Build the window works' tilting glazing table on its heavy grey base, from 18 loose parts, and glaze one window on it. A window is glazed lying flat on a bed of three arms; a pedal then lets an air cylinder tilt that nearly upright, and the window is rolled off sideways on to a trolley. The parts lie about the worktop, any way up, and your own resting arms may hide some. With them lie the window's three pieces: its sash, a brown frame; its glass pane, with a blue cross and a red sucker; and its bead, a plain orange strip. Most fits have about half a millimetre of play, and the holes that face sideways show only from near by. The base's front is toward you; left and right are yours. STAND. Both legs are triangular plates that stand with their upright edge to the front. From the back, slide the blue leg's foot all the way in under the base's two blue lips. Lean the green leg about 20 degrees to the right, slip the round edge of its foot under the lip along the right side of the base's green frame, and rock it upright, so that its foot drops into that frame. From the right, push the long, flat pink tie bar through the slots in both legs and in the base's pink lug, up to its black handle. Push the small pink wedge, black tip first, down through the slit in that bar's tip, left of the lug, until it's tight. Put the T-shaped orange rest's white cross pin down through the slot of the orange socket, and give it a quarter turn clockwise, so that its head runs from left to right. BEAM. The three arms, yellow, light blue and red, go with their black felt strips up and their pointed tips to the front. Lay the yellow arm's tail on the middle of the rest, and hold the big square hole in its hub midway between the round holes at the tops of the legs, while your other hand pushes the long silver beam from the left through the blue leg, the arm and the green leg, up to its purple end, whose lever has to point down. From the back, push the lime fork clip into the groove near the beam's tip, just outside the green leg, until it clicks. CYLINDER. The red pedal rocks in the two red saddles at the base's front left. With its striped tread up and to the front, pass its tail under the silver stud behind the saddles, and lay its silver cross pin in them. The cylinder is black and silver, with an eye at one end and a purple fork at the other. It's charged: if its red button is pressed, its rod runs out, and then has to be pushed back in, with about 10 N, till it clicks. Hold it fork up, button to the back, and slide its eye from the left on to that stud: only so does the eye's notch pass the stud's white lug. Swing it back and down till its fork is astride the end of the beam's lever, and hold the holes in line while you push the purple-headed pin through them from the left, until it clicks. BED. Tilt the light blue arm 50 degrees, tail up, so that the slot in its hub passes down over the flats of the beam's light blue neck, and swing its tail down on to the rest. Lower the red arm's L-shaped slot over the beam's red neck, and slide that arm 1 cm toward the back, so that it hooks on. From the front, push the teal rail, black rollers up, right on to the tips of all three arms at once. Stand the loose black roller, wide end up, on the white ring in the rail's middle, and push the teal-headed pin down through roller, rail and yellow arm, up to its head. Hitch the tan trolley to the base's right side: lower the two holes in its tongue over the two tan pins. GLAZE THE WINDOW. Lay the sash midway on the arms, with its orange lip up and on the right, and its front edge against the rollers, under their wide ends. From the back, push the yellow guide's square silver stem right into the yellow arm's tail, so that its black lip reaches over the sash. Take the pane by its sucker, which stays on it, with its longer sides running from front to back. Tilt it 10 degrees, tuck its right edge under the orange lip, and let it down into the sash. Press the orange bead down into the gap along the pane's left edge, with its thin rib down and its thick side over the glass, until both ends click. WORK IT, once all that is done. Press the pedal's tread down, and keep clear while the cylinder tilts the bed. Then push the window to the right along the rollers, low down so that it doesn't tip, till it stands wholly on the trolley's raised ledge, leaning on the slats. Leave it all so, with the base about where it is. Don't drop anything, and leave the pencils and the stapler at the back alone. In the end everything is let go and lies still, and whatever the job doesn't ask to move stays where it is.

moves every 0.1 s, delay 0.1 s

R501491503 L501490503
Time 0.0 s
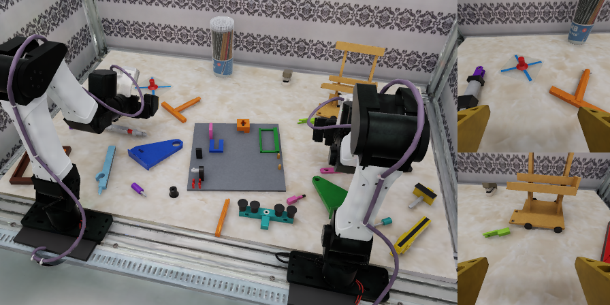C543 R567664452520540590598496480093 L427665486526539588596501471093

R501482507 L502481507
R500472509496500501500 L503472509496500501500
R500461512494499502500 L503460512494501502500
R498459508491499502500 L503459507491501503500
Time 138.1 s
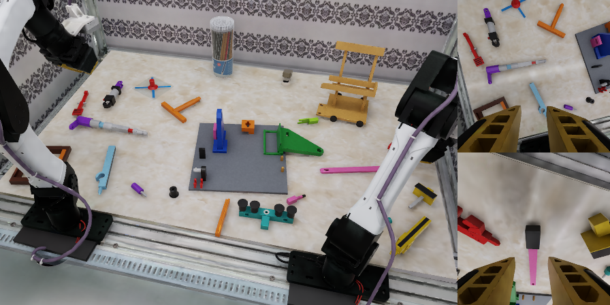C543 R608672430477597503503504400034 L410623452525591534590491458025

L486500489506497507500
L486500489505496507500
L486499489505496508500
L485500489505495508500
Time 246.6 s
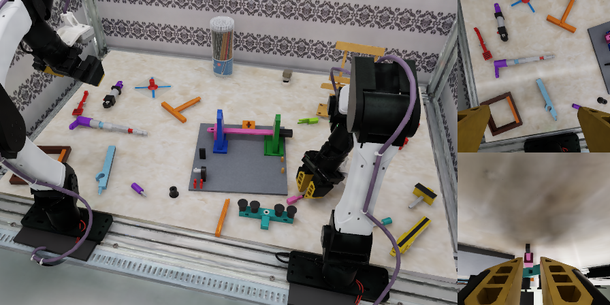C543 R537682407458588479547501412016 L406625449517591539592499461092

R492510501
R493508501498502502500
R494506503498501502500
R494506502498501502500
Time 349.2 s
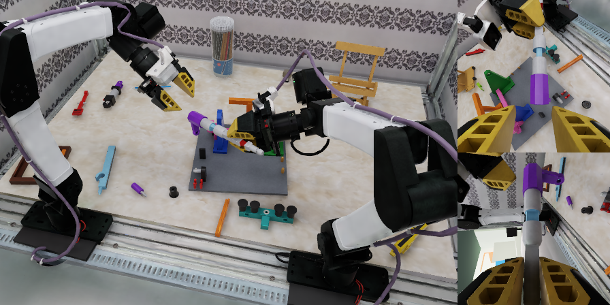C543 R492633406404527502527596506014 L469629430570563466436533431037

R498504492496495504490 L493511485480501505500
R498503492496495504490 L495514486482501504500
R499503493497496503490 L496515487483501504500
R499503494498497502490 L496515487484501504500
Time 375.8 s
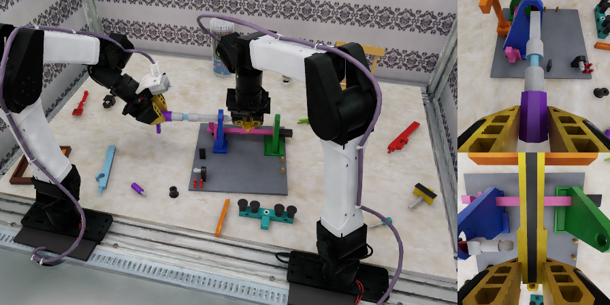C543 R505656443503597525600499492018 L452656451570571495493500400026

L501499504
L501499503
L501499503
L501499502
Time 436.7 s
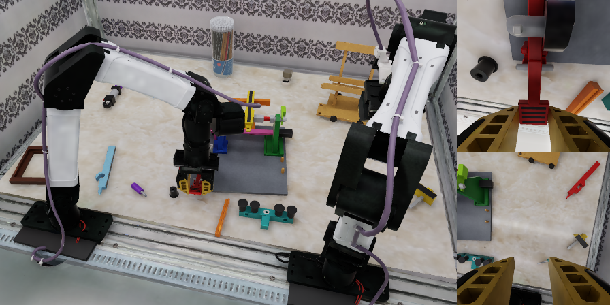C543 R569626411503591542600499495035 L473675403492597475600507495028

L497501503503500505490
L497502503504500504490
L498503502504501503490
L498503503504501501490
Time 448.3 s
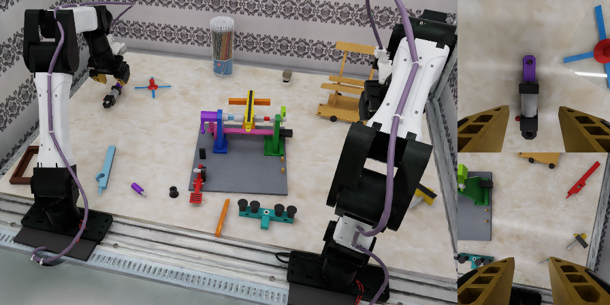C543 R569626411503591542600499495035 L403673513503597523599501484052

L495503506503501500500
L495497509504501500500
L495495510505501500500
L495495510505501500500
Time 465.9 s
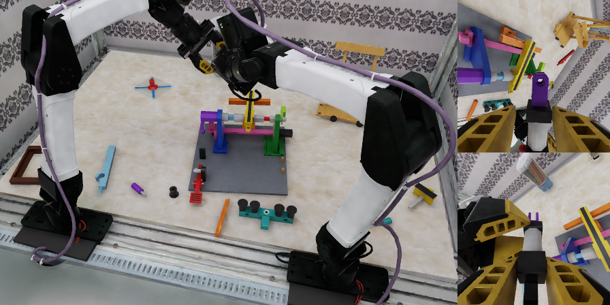C543 R491619449476554581572566478026 L488620460566575501570438534037

R497489498 L488463505502501496500
R494479497502499499490 L492461513502501495500
R493463488502498495490 L487458522500499494500
R494449479503497491490 L481458525498498494500
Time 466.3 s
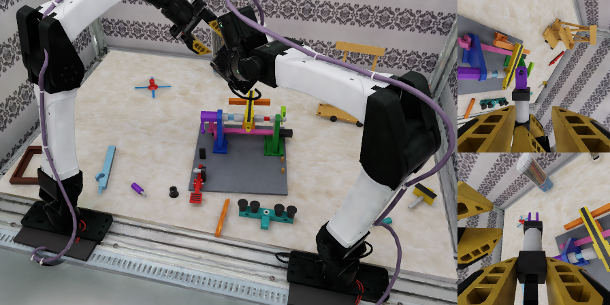C543 R490616449476553581572565479026 L486608466570571506566432532037

R501453467504497484490 L468469506493499495500
R512467460503497479490 L460480485489501495500
R520485462501499478490 L464490471487503497500
R526488464502499478490 L468491460487504496500
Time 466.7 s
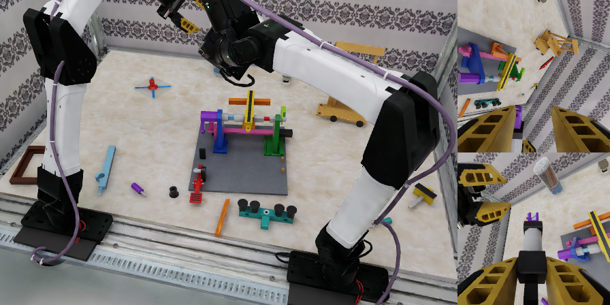C543 R486606439477554581582555487026 L476604472572570504562434541037

R527486466504499480490 L472489451489504494500
R526486467505498481490 L472491446488504494500
R525493468505497481490 L474493447490503494500
R525502470505497480490 L478498450491503494500
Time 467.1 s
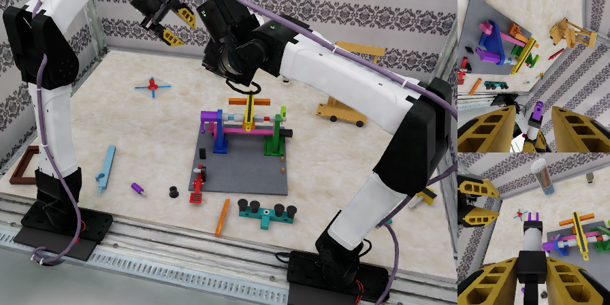C543 R490603430481554582590542493026 L468606460572569494562439550037

R525510472504497480490 L480503452491503495500
R523516474503496479490 L485506456493503494500
R522517477503496480490 L488507458495503494500
R521517478503496481490 L491508460497503494500
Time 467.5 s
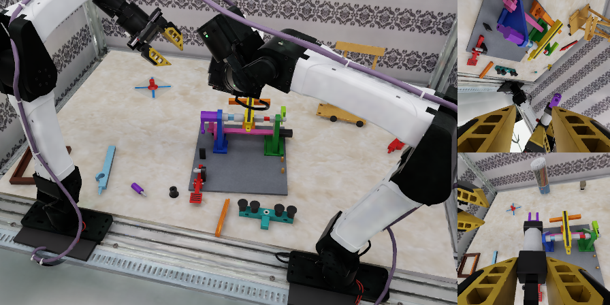C543 R492608424484555582596528500026 L463613448572568484563447557037

R518520479503495481490 L497509462499504493500
R515523480503493481490 L502511463500505493500
R513523482503493482490 L505512465500505493500
R505525486505492485490 L514511468501506493500
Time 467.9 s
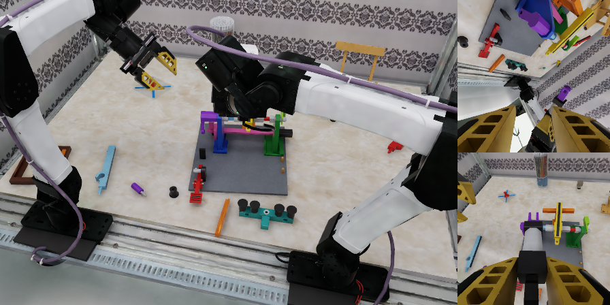C543 R494619416486558580599508511026 L460623436571567478565450558037

R498525489506491489490 L521511470503506493500
R497515493506494494490 L520503479503505493500
R491508497506495498490 L520500483504504494500
R487502500506495501490 L518497487504503495500
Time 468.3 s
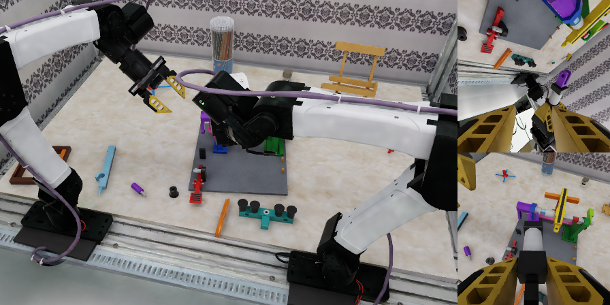C543 R493630413485560579598497521026 L466629429571565473567449554037

R488503500505496501490 L515498485504504496500
R489505500504496500490 L512497486504503496500
R488505500503496500490 L510495489504502496500
R488506499502496500490 L509495490504502496500
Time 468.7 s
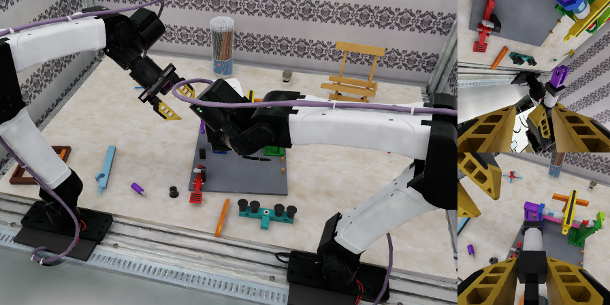C543 R489633413481557580597496526026 L471632425570565471569448550037

R491503499 L506493492504501496500
R491502499 L505493493504501496500
R491502499501498501490 L504492492503501497500
R490503498500497501490 L505492491503502497500
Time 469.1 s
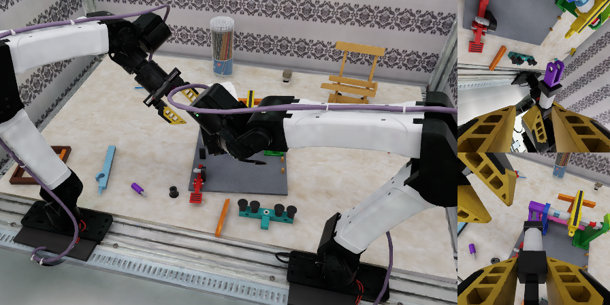C543 R487634413479557580596496528026 L473632423570565470570447548037

R493503498 L504492492503502497500
R492502498 L504493492503501497500
R492503498501498501490 L504494492503501497500
R493502498 L503494493503501497500
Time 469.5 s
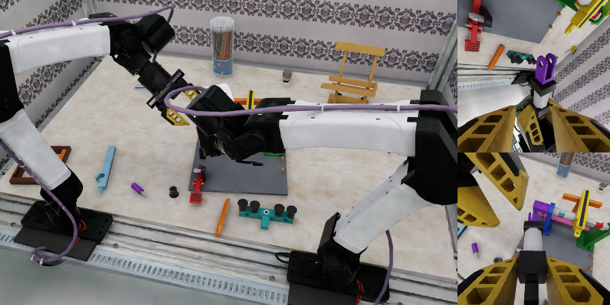C543 R485636413477557579595496530026 L475633422570565470570446546037

R495500498 L501493494503501497500
R496498498 L500491496502500497500
R497499498 L499492496502500497500
R498499498 L499491495502500497500
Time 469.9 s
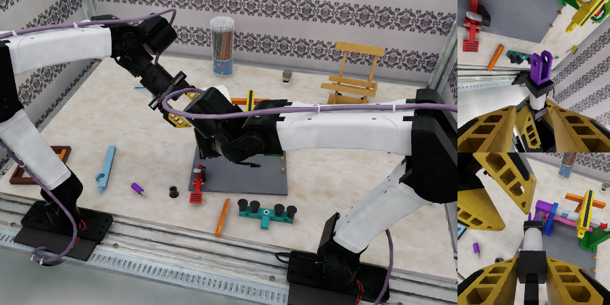C543 R484636413476557579595497531026 L476633421570565470570446546037

L499492495502501497500
L499492496502501497500
L499494498
L500497499
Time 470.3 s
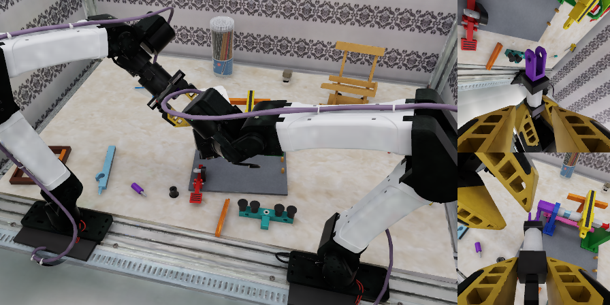C543 R483636412476557579595497532026 L475631420571564471569443544037

hold
hold
hold
L504504497500500500516
L508508496499500500516
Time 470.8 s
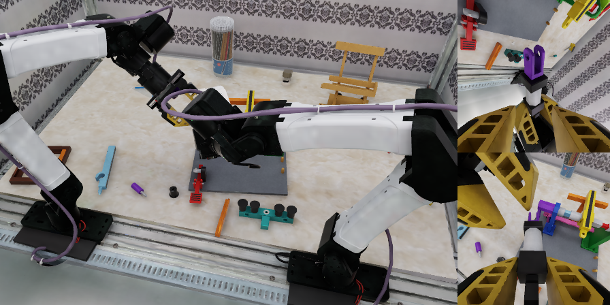C543 R483636412476557579595497532026 L475631420571564471569443544044

L512511495500500499509
L513510499
L511507502
L509505504
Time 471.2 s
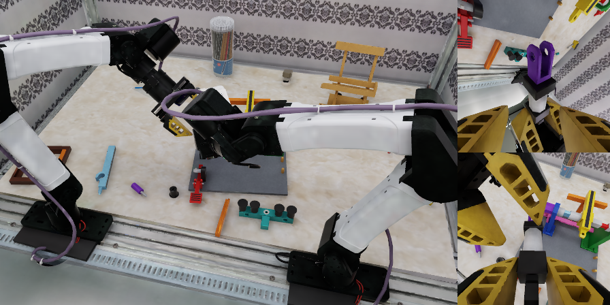C543 R483636413476557579595496531026 L478634417571563469569442543053

L508507503
L508510501
L506509502
L506508503500498502500
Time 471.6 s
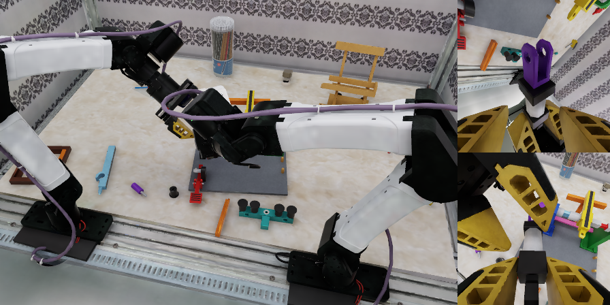C543 R484636413476556579595496531026 L480635416572562469569442543053

L507509503500498502500
L506510503500498502500
L505510503500498503500
L503509505500498503500
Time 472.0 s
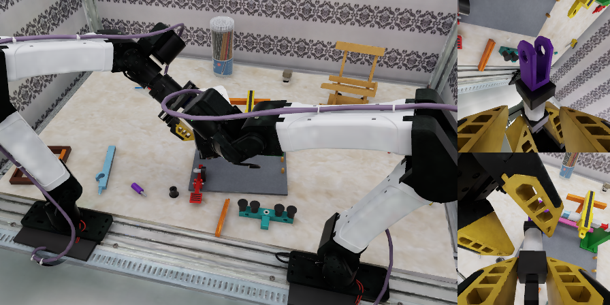C543 R484636413476556579595496531026 L481636416572562470568441543053

L503508505500498503500
L502508505500498502500
L502508505
L502507504
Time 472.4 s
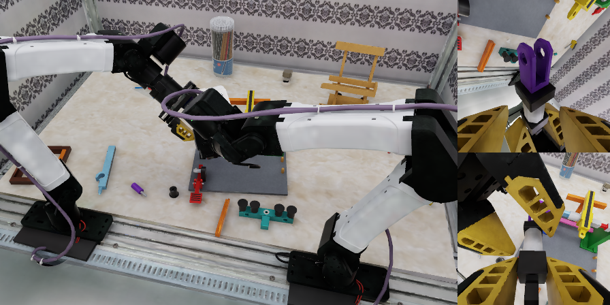C543 R484636413476556579595496531026 L482636417572562471568441544053

L501506503
L501503502
hold
hold
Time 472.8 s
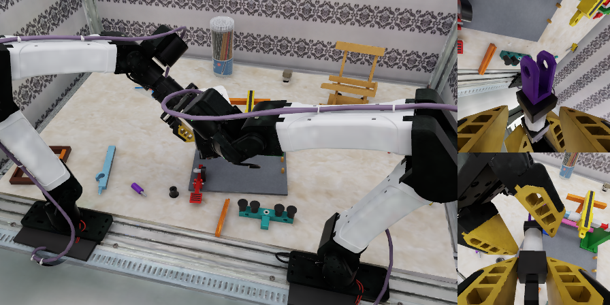C543 R484636413476556579595496531026 L482637417572563471569442544053

hold
L500500500500500500460
L500500500500500500460
L500500500500500500466
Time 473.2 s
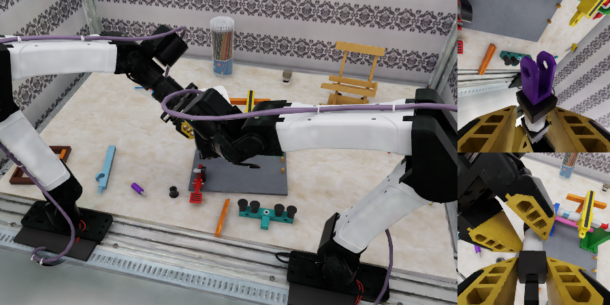C543 R483636412476557579595497531026 L482637417572563471569442544023

L499500499499500501478
L499500499499500501479
L499500499499500501478
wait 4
R501499501500500500514
R501499501500500500512
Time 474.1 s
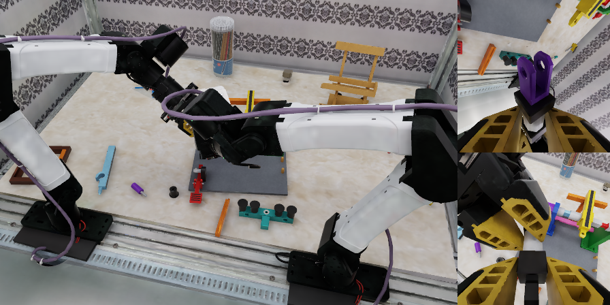C543 R483636412476557579595497531026 L482637417572563471569442544023

R501499501500500500511
L500497500
L501495501
L502495501
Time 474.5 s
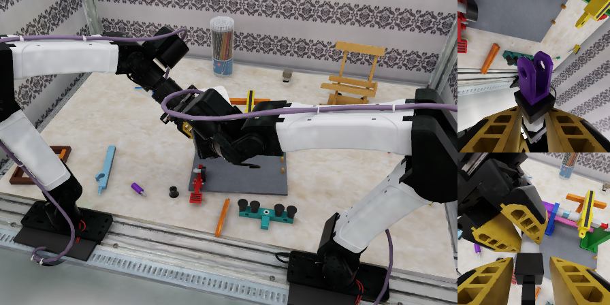C543 R484636413476556579595497531037 L482639417570564470570445545023

R502495493 L502495501
R503491487 L502495501
R509488482500501499500 L502496501
R514489479499503497500 L501496501
R515487480498503497500 L501486503502500496490
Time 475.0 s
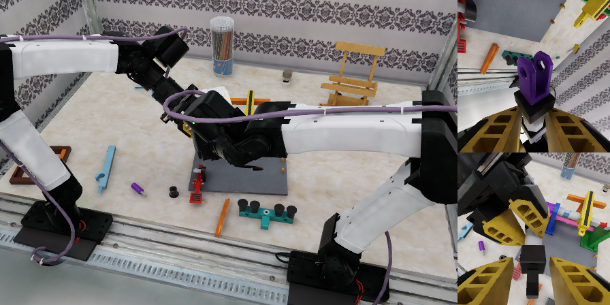C543 R484634408475556579595497532037 L482638417571564470570444545023

R514484482499503497500 L501476505503500495490
R512476484499503498500 L498466505509501493490
R509469486499503498500 L494460502513503493490
R512462486499502498500 L490472501518504495490
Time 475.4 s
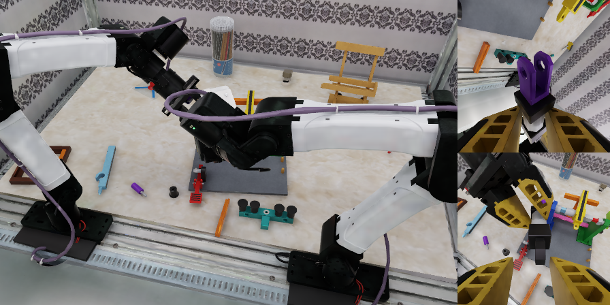C543 R485627403474556579595498532037 L483630418574562473567438542023

R516461485500501497500 L489484501521504497490
R519469485499501495500 L489497501520503500490
R522469483500499497500 L489504501520503502490
R525467482502498499500 L490508501521504503490
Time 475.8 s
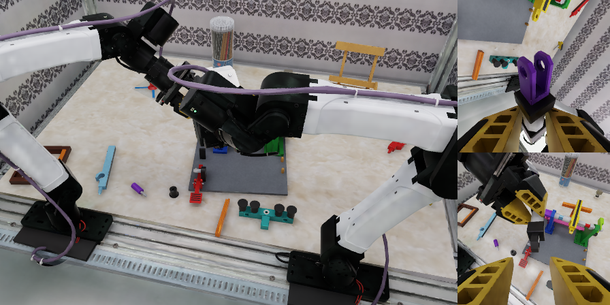C543 R487614399472555579594501533037 L481625419576563483565430528023

R525466481503496501500 L489511501521503503490
R526488483505493501500 L488515502524504503490
R526512485506490500500 L487516503527504503490
R513535492507489498500 L489513506529504503490
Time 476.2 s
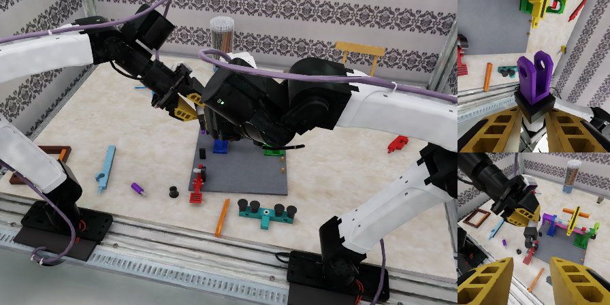C543 R494608392462550578591505540037 L478627418572569492569429512023

R494539499507490500500 L492510508530504501490
R480529503506492502500 L495507510526503500490
R475527505504493504500 L495508511525503500490
R475528506503493506500 L495507512525503500490
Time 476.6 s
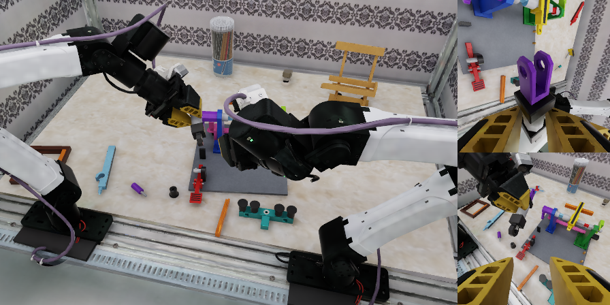C543 R494621392458545578588501547037 L475630417570571503571430494023

R478529504502493505500 L496506510524502500490
R482529504501493504500 L495505510525502500490
R485529506501494504500 L495504512527502500490
R488524506500495503500 L495504512523502500490
